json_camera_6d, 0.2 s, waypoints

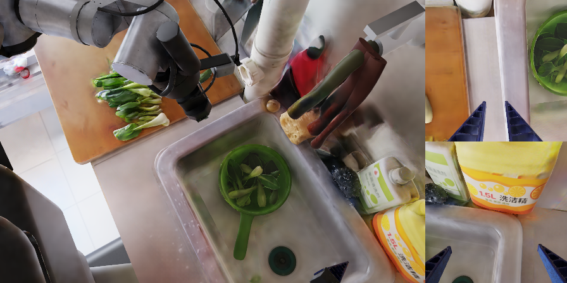R 273 261 546, 63 -27 73, 63 73 -28, 103. L -21 -70 734, 33 29 90, 41 81 -41, 25. Camera 854, 0 -34 -94
{"right": {"position": [0.273, 0.261, 0.546], "rotation": [0.452, -0.633, -0.629, 0.630, 0.725, -0.278], "gripper": 0.103}, "left": {"position": [-0.021, -0.070, 0.734], "rotation": [0.850, -0.506, -0.145, 0.413, 0.812, -0.413], "gripper": 0.025}}

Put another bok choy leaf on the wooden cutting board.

{"right": {"position": [0.273, 0.261, 0.546], "rotation": [0.452, -0.633, -0.629, 0.630, 0.725, -0.278], "gripper": 0.103}, "left": {"position": [-0.004, -0.007, 0.686], "rotation": [0.857, -0.450, -0.250, 0.283, 0.817, -0.502], "gripper": 0.025}}
